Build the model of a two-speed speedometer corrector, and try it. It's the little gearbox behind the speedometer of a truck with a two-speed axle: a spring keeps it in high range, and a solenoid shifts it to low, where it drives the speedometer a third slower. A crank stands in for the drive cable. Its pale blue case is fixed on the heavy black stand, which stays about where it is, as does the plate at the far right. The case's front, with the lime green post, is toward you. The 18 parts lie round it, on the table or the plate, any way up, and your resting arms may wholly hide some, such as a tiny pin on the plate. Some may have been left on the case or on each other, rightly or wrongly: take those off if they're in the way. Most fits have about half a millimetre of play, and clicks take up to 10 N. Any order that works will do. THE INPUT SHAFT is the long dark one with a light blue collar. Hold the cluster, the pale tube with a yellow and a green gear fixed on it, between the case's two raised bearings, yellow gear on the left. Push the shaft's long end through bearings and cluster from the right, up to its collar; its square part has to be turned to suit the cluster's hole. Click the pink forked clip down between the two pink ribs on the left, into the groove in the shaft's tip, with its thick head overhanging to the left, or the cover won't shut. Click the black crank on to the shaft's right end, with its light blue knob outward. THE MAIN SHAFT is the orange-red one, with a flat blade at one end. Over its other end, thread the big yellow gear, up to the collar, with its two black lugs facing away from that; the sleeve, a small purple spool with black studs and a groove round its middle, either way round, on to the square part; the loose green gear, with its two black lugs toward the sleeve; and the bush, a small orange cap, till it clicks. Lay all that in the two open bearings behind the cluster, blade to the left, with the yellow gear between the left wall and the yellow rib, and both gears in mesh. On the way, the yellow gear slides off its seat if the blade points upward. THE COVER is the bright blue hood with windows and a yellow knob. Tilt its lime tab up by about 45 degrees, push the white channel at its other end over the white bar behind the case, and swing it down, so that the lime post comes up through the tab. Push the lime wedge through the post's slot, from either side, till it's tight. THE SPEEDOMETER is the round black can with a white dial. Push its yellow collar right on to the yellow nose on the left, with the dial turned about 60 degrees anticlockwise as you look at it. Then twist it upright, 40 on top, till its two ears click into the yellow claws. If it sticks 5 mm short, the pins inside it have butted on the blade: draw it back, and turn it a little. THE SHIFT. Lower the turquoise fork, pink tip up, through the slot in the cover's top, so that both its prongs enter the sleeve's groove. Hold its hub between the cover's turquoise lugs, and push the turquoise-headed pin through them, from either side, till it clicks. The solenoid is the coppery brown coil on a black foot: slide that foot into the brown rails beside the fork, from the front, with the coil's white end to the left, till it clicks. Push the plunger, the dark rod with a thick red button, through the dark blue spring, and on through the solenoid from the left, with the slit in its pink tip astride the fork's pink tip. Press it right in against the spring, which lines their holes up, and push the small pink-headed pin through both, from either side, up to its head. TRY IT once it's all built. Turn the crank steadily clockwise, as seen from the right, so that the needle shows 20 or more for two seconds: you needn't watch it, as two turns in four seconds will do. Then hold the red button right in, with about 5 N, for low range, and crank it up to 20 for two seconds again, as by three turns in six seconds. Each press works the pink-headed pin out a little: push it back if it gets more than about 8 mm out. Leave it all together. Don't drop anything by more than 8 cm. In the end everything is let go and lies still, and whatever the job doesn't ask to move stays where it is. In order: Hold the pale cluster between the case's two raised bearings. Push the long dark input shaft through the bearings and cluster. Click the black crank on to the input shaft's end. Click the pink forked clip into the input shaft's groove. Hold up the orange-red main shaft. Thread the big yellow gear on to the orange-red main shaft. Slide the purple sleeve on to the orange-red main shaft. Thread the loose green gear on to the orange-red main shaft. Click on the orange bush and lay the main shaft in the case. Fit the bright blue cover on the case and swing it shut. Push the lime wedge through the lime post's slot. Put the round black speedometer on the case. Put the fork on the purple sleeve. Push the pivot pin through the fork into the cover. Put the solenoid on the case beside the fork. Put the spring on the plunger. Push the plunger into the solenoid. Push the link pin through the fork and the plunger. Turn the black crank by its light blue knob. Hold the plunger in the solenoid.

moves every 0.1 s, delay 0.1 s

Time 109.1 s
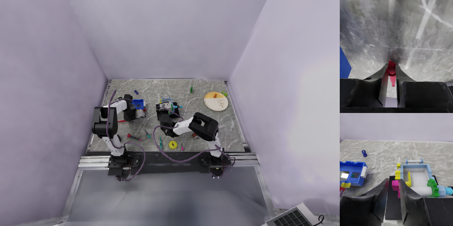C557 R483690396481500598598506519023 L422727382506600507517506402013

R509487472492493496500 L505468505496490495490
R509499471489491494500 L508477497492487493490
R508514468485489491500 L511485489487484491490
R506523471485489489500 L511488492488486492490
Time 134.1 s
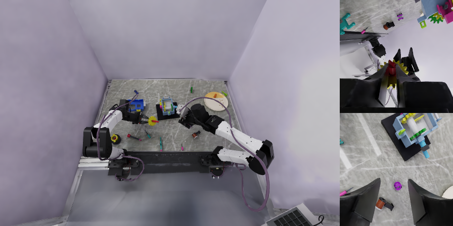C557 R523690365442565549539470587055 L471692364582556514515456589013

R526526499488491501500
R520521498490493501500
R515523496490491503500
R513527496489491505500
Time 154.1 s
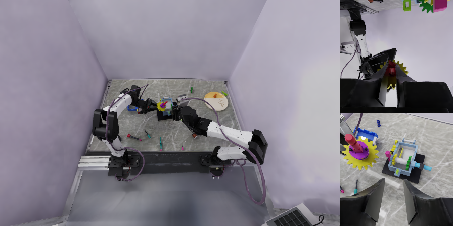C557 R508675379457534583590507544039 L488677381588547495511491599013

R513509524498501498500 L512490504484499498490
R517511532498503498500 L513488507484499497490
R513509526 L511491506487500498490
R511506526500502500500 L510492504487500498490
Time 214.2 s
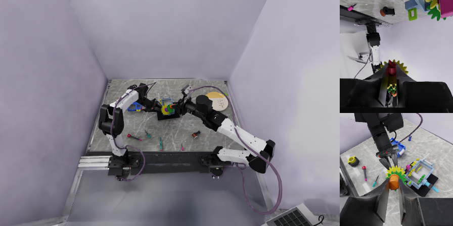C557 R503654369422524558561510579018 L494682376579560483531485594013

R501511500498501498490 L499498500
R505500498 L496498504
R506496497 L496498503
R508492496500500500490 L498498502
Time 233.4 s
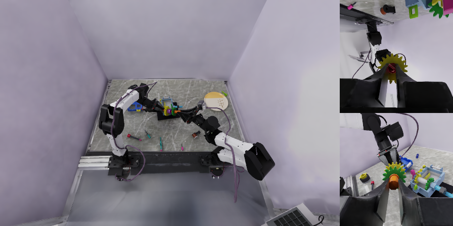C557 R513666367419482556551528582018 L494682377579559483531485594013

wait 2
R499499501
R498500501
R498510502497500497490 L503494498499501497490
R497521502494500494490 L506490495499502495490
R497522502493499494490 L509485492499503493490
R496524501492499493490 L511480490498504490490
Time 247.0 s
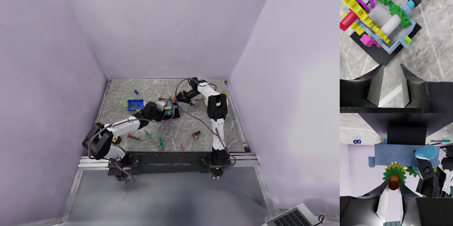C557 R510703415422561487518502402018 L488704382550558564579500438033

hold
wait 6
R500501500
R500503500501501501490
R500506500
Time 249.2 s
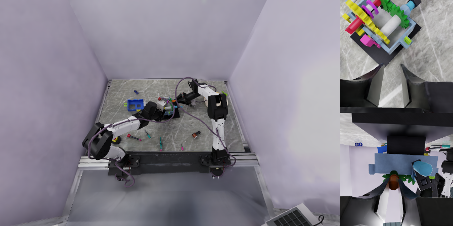C557 R510707415421560489517503401018 L488703383551558564579500438033

R499512500
R499512500
R500511500
R500511500
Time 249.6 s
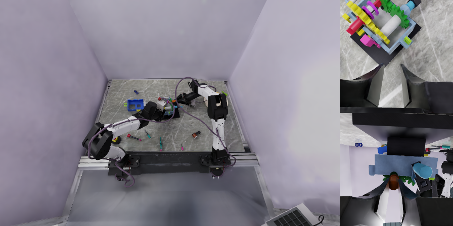C557 R510707415421560489517504401018 L488703383551558564579500438033

R499511500497499500490
R500510500
R500510500
R500506501
R500502501
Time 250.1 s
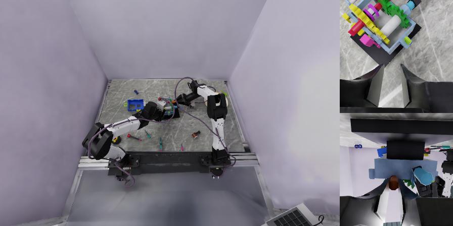C557 R510710415420559487517501401018 L488703383551558564579500438033

hold
hold
hold
hold
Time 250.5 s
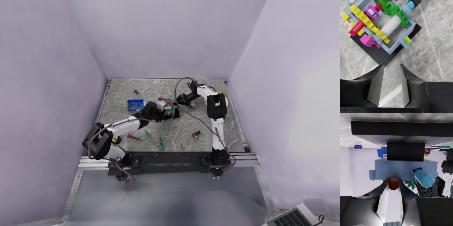C557 R510710416420559487517501401018 L488703383551558564579500438033

hold
hold
hold
R500501500500501499517
R500500500500501499517
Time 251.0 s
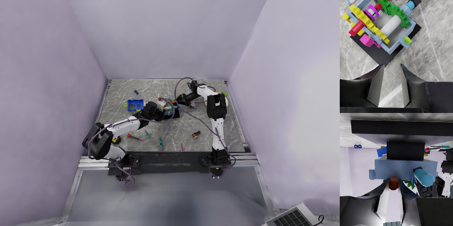C557 R510710415421559487517502402018 L488703383551558564579500438033

R500500500500500499516
hold
hold
hold
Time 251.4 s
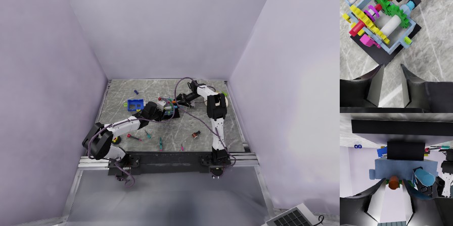C557 R510710416421559487517502402034 L488703383551558564579500438033

hold
L495497503495494498500
L490495506490488495500
L485493508485483493500
L479496508482481493500
L475501505480480494500
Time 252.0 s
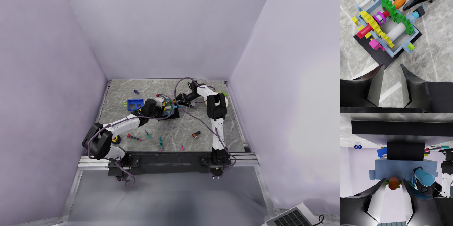C557 R510710416421560487517501402034 L486698387547558567585490449033

L474504503479480494500
L473504503478480494500
L472504504478479493500
L471504504479479492500
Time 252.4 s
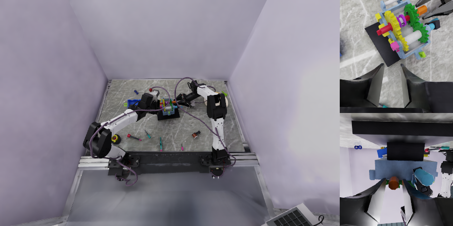C557 R510710416421560487517501402034 L479696392538564567593477470033

L471504503479480492500
L471504502479480492500
L472503503480480491500
L471504503480480491500
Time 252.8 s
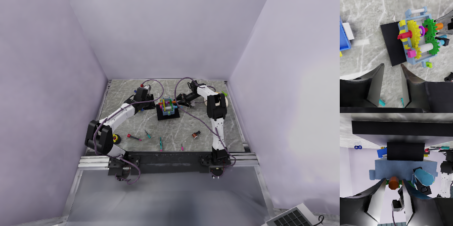C557 R510710416421560487517501402034 L468693397528571564594465498033

L471505502480480490500
L471505503481480490500
L472505504481480490500
L472506503482479490500
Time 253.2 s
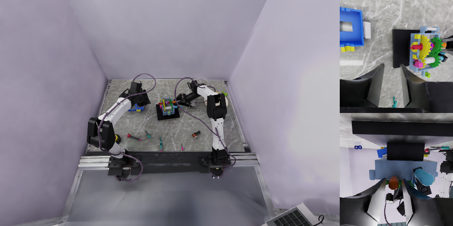C557 R510710416421560487517501402034 L460692402522576561588458520033

L473506504482479490500
L473507503482479490500
L473507503482479490500
L474508503482478490500
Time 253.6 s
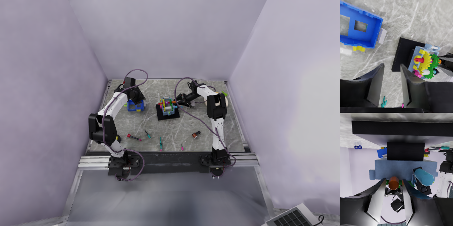C557 R510710416421560487517501402034 L450692408516581557577454544033

L474509503483478490500
L476511502483478490500
L477512502483478490500
L478513502483477490500
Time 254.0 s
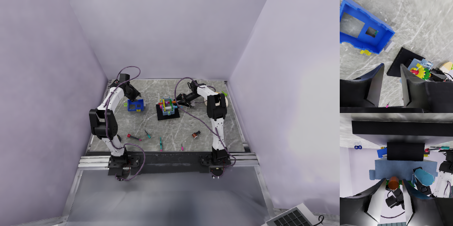C557 R510710416421560487517501402034 L441692413511585551561454565033

L479514502484477490500
L480515501484476490500
L481516500484476490500
L482517500484475490500
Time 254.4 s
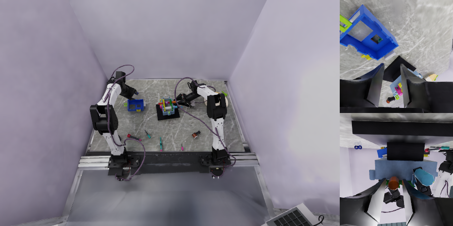C557 R510710416421560487517501402034 L434695418507589545540456581033

L483519500484475490500
L485521498484475491500
L486523498485474491500
L489524496485475492500
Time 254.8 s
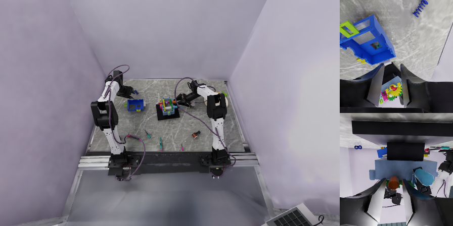C557 R510710416421560487517501402034 L429699422506592538516461591033

L491523495486477492500
L493520494487480494500
L496518493489486496500
L498516491491490497500
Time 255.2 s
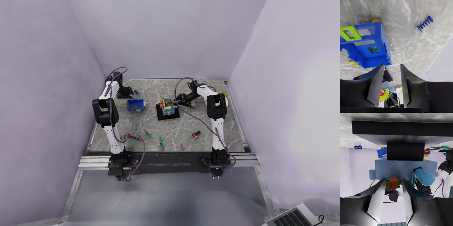C557 R510710416421560487517501402034 L427705425506594532494468595033

L500515490492493498500
L500515490493495499500
L501517490493496499500
L501520490493497500500
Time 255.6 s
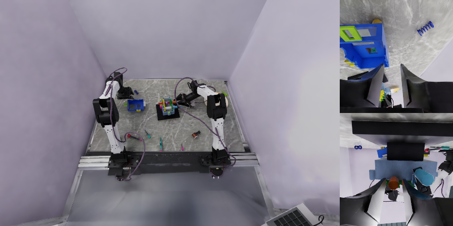C557 R510710416421560487517501402034 L426705425506595532490469594033

L501519489493498500500
L500517488493498500500
L500516487493499500500
L500516486493499500500
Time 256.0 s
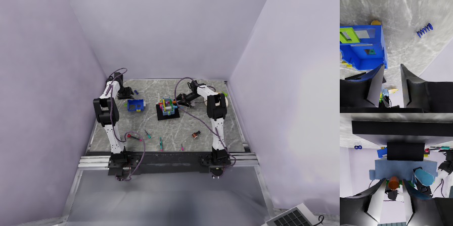C557 R510710416421560487517501402034 L426706426505595532488469594033

L500516486492500500500
L500516485492500500500
L500515486493500500500
L500512486493500501500
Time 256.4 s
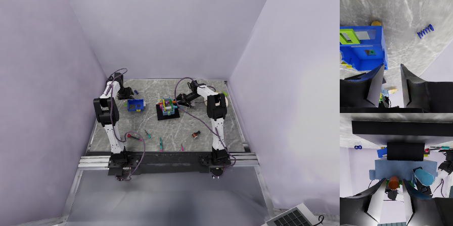C557 R510710416421560487517501402034 L426708425505595530487471595033

L500507489495500501500
L500502494
L501500497
hold
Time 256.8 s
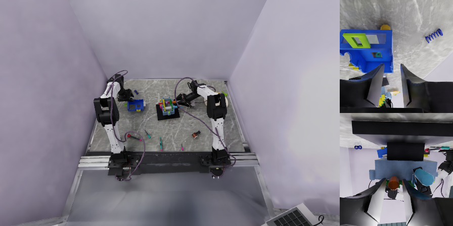C557 R510710416421560487517501402034 L426710423505596526487475596033

hold
hold
hold
L501499501
L501499501
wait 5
L504507503
L507514505
L509518506
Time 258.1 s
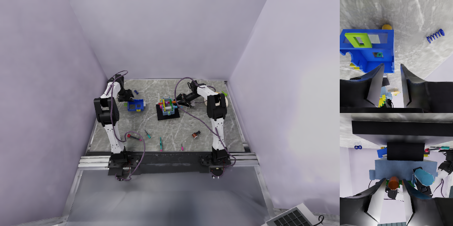C557 R510710416421560487517501402034 L427711422505597525488476596033

L507516507
L503515508
L501512509
L500512509
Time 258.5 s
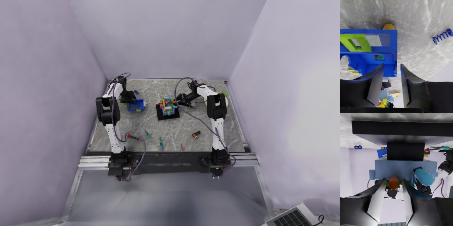C557 R510710416421560487517501402034 L429716423505597524488476596033

L501513508
L501512506
L501511506
L501511507
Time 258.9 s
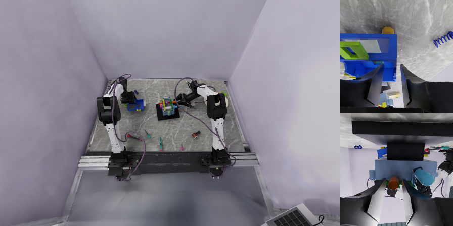C557 R510710416421560487517501402034 L430718423505597524488476596033

L501509507
L501508506
L500505505
L499503504
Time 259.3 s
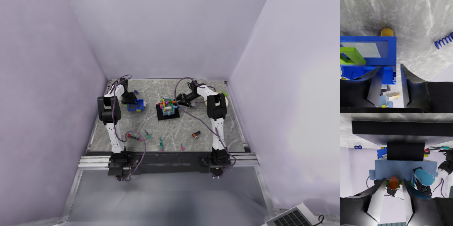C557 R510710416421560487517501402034 L430720424505597525488476596033

L499503504
L499503503
L499503503
L499503502
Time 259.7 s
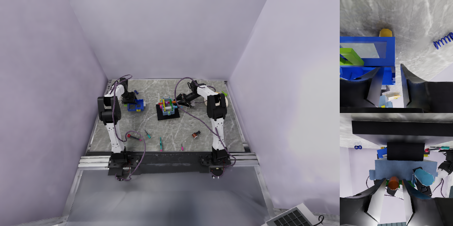C557 R510710416421560487517501402034 L430720424505597526488475596033

L500502501
hold
hold
hold
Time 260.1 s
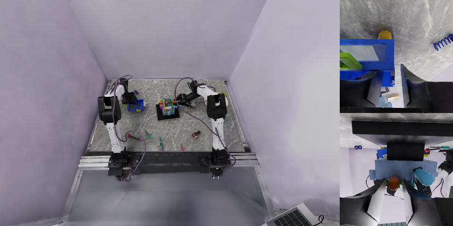C557 R510710416421560487517501402034 L430721425505597526487475596033

L500499500500500499466
L500499500500500499466
L500499500500500499478
L500499499500500499495
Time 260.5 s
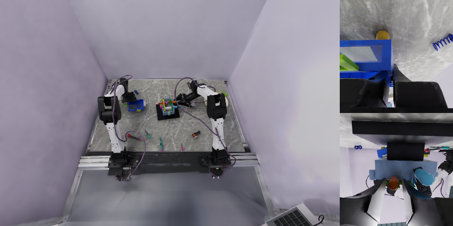C557 R510710416421560487517501402034 L430721425505596526488475596006

L500499499500500499495
L500499499500500499495
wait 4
R510492502 L500486499
R519484503 L500472498
R527473500506497501500 L505465495502507504495
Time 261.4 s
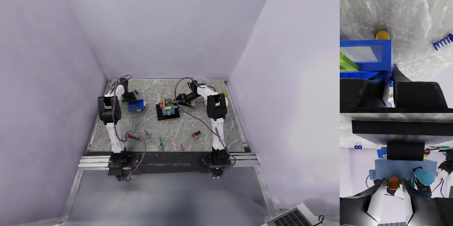C557 R511709416421560487518502402034 L430721425505597526488475596006

R532466496510493502500 L509458495505513508495
R530461487514489502500 L513453497511519511495
R524451481519486503500 L517447498514523513495
R515456481516487503500 L514450500514520511495
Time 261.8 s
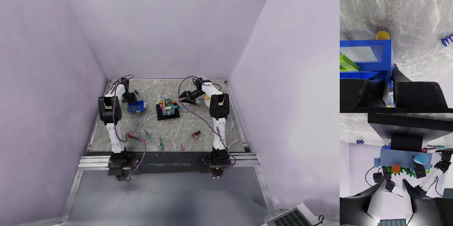C557 R521700416421561489524514404034 L434715421503597526503474597006

R512453478517487503520 L513456496513519512495
R512452479518487504520 L512464493512519513495
R511460480514489503516 L509471493510517512495
R511456479516488504500 L514466494513519512495
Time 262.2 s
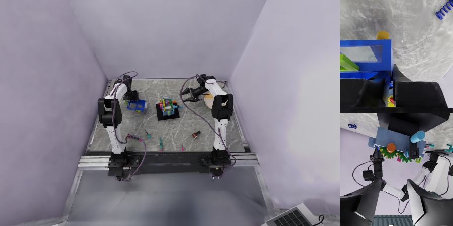C557 R523691413421561489534526410054 L438711417499596529518472594006

R510452477518488504500 L516460497515520513495
R508458478515489504500 L513463498515517511494
R507455475517488504500 L517460497516518512495
R506452473518487504500 L519460496517519513495
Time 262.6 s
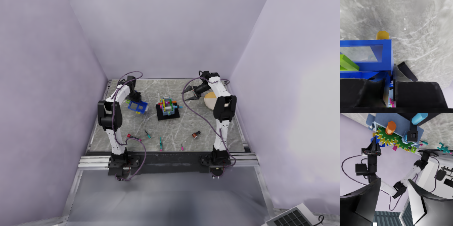C557 R525681408421561489542540418054 L444706414498594535535468588006

R505461476515489504500 L514465497515516512495
R502458473516488504500 L519462495516517512495
R500457470518487504500 L521461495517518513495
R499464475515489504500 L515465497516515511495
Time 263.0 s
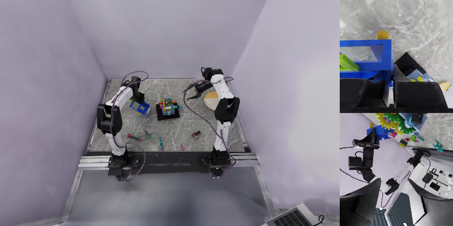C557 R526671403421561490549551429054 L451702409495591541552467579006

R496463472517488504500 L521462495517517512495
R494462470519487504500 L522460494518517512495
R494470475515489504500 L516465497516513511495
R490470474517488504500 L522463494517515511494
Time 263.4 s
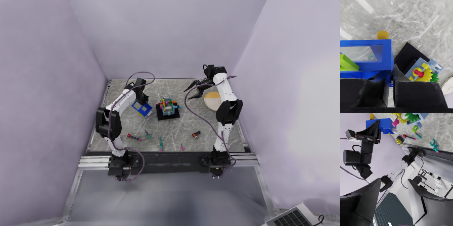C557 R526662397421560491554562443054 L459697404495587548567467566006

R489472473518487504500 L523462494519516511495
R490478477516489504500 L517466496517513510495
R487480476517488504500 L523463493518515510495
R485483475518488504500 L525460494520514511495
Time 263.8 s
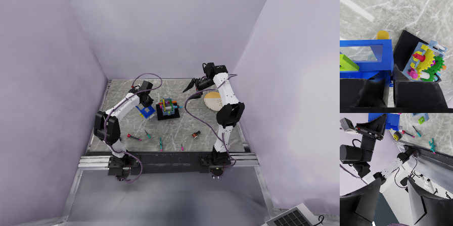C557 R523656391420560492557570458054 L467694399497583555579469553006

R486489479515489503500 L520463496519512510494
R482497483512492503500 L525462492519513510495
R480503488509495503500 L525460493520513510495
R482507492506497502500 L520463495519511509495
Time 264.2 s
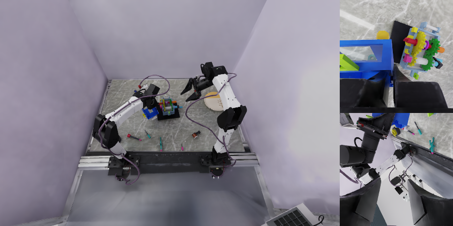C557 R518654384420559490559575470054 L475690393498578563589473537006

R487503497505499502500 L525462492520512509495
R493498501505500502500 L526461491521512509495
R498498502504501501500 L522462494520510508495
R499498500 L525460492520511508495
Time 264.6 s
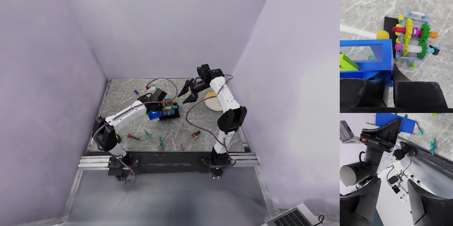C557 R515655383420559490559576473054 L485686387501572570596479520006

L526459492521511508495
L521460494520509506495
L526457491522511506495
L527455491523511506495
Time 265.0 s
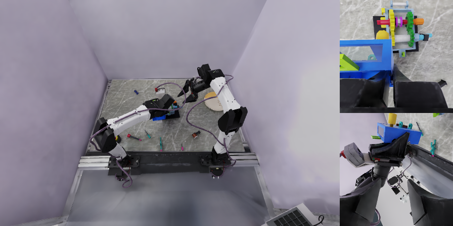C557 R515655383419558492558577474054 L494683381506566575599486505006

L522457494522508505495
R500502501 L525457491522509505495
R500502501 L523458493522508505494
L519460496521507504494
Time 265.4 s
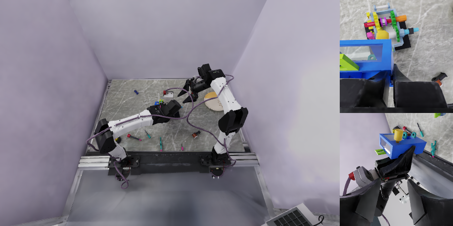C557 R515655383419558492558577474054 L502679376512557582599494490006

L520461496520507503495
L516464499519505502495
L514465499518504502494
L509469501516502501495
